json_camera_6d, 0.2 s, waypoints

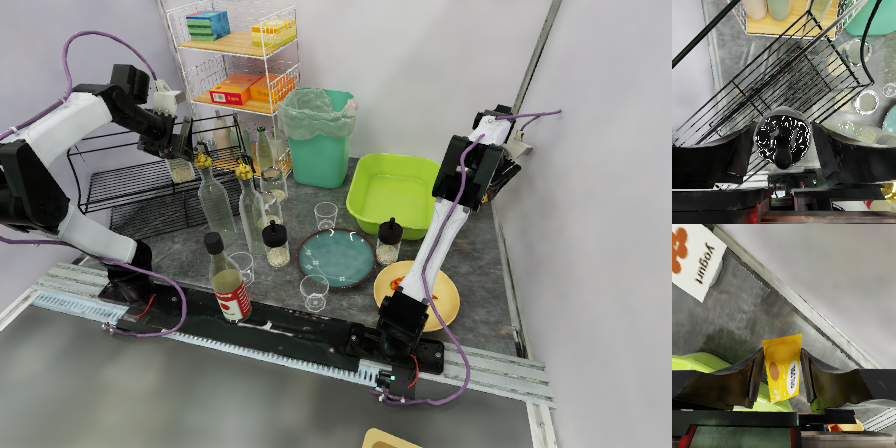R 436 -97 978, 44 49 75, 46 60 -66, 56. L -419 -183 879, 19 9 98, 96 19 -20, 83. Camera 682, 0 -73 -68
{"right": {"position": [0.436, -0.097, 0.978], "rotation": [0.777, -0.629, -0.037, 0.455, 0.601, -0.657], "gripper": 0.056}, "left": {"position": [-0.419, -0.183, 0.879], "rotation": [0.204, -0.978, 0.051, 0.960, 0.190, -0.205], "gripper": 0.083}}

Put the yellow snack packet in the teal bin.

{"right": {"position": [0.435, -0.095, 0.979], "rotation": [0.777, -0.629, -0.031, 0.458, 0.598, -0.658], "gripper": 0.049}, "left": {"position": [-0.419, -0.189, 0.872], "rotation": [0.201, -0.979, 0.022, 0.960, 0.193, -0.202], "gripper": 0.083}}
